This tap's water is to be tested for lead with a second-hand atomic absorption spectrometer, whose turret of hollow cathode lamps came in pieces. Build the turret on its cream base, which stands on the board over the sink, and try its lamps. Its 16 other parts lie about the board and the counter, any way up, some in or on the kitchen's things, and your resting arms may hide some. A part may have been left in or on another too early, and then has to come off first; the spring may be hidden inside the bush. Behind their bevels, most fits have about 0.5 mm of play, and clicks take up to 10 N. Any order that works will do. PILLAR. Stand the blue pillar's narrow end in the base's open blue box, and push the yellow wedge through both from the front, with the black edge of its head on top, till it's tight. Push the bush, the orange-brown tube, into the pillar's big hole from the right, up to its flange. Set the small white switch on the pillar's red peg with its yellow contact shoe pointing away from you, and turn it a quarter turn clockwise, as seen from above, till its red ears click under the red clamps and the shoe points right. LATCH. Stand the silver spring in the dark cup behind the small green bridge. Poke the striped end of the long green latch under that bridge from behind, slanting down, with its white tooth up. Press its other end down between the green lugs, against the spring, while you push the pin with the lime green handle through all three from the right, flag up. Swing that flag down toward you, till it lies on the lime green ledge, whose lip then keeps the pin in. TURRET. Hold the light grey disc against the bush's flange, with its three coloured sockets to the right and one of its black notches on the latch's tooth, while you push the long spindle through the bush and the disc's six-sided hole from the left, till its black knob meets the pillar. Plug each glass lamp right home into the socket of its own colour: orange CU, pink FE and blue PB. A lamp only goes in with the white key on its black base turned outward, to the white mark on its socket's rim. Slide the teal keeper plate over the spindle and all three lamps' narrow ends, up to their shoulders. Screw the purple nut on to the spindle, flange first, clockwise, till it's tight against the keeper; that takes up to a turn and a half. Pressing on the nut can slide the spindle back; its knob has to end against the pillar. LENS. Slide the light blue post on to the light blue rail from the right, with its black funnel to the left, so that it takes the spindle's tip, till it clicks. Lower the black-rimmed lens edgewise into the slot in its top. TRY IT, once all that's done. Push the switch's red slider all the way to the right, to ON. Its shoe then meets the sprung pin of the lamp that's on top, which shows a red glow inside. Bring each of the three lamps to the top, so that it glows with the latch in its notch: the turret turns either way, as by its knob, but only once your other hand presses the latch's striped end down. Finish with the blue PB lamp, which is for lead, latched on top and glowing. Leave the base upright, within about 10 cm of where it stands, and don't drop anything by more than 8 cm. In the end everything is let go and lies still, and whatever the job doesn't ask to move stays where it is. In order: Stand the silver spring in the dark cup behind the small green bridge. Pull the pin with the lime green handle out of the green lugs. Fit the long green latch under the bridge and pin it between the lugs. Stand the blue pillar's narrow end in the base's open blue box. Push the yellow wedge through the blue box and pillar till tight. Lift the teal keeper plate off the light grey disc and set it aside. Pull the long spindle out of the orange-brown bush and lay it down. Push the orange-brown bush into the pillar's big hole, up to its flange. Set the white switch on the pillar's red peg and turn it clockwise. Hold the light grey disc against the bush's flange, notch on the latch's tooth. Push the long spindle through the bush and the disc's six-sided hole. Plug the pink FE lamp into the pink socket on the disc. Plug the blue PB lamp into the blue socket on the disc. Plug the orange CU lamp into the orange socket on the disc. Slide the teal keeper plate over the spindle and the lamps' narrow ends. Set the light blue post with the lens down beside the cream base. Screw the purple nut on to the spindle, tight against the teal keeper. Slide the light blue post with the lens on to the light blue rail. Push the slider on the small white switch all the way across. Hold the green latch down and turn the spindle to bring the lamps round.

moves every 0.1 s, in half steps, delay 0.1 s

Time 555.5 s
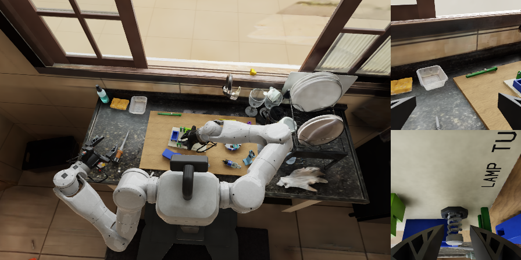C562 R478789388431571512482499402026e589707351 L396749368542528586590501456090e421765264

R532464496
R532464496
R518480497470530506500
R506494500443560510500
